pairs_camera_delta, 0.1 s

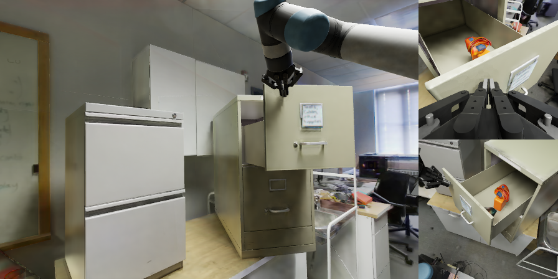R 255 -164 692, 39 59 71, 89 -4 -46, 1. Camera 539, -2 -100 3

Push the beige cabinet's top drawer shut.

position x=-4 y=+0 z=+23 rotation rx=+0.2 ry=+0.0 rz=+0.2 grip=-1
